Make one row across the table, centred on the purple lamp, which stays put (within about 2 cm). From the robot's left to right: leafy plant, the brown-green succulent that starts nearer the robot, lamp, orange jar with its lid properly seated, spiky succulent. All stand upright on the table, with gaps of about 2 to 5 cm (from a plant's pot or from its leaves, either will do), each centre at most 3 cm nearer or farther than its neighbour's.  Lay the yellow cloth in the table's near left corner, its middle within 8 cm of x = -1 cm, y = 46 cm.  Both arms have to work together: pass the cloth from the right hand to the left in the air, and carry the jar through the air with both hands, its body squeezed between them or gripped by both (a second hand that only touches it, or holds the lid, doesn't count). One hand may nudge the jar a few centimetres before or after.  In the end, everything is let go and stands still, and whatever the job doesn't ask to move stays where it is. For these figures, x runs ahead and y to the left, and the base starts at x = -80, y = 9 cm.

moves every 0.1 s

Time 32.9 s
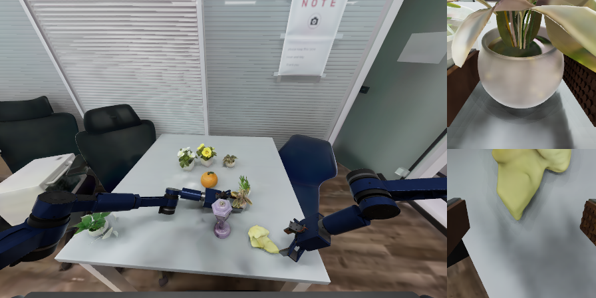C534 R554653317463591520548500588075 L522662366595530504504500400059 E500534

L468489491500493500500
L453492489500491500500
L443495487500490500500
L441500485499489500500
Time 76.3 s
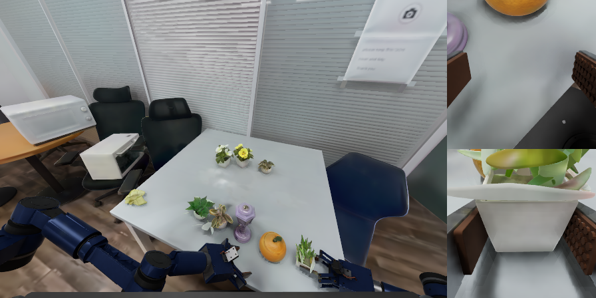C534 R570664313418531548551501586045 L518657310565571527538500408073 E500534

R500499500500499500532
R501499500500499500531
R507499497500500500523
R512499493500500500507
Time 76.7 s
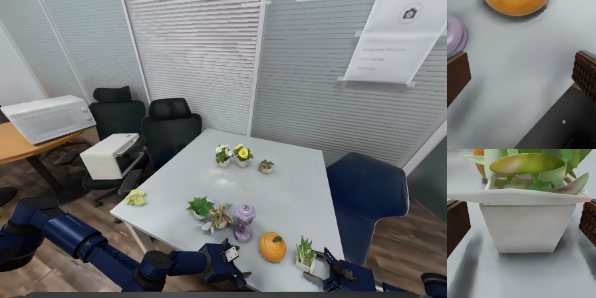C534 R571663313418531548551500586074 L518657310565571527538500408073 E500534

R520498488
R526497485
R529491483
R529485483
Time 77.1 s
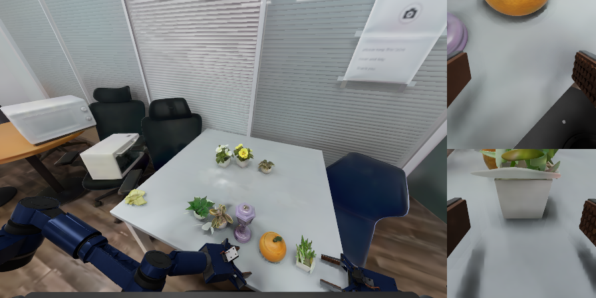C534 R582660306418531548551500586074 L518657310565571527538500408073 E500534

R523487487
R517489491
R508494495
R502499498
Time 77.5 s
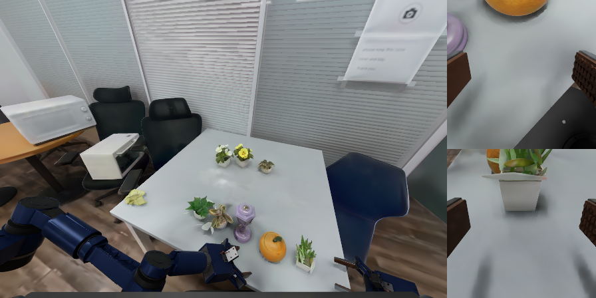C534 R589657303418531548551500586074 L518657310565571527538500408073 E500534

hold
hold
hold
hold
